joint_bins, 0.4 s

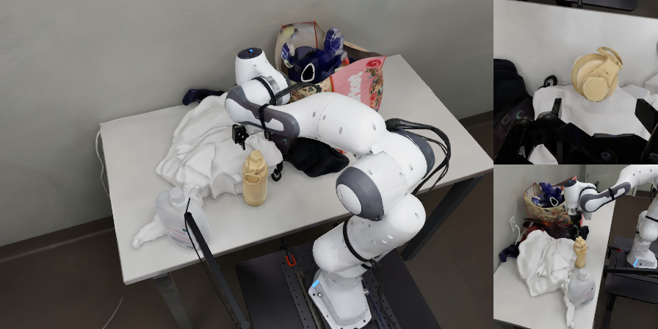R joints 4 -12 13 -126 3 106 9, 430 143 306, -12 -2 -99, -11 99 -1, 88. Camera -337 422 1329, 55 -18 -81, -31 -95 0

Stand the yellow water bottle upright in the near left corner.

130 128 126 128 128 128 128 255
